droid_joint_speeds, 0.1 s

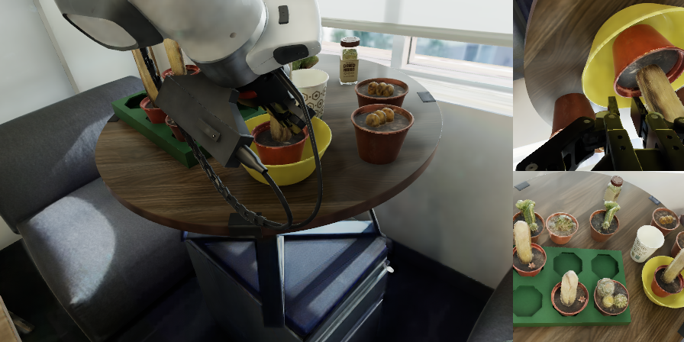R joints -39 6 10 -128 55 151 -67, 566 -267 124, 57 15 -81, 8 97 23, 19. Camera 229 -578 379, 52 62 -59, 71 -70 -11

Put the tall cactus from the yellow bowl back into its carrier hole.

[0.00, 0.05, 0.04, -0.02, 0.08, 0.06, -0.07, 0.78]
